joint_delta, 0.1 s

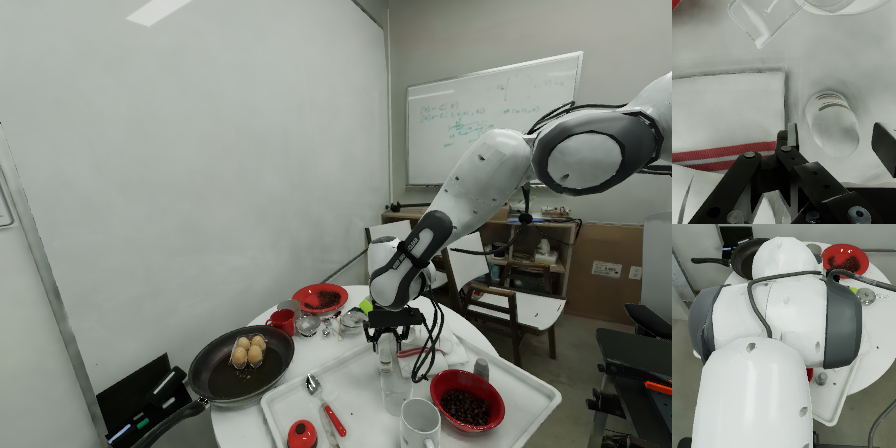R joints 0 60 -8 -88 13 147 42, 666 -85 79, -1 -1 -100, 83 55 -1, 54. Camera 388 543 640, 55 -80 -24, -83 -55 -6

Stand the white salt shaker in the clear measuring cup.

R495519505519502506498499
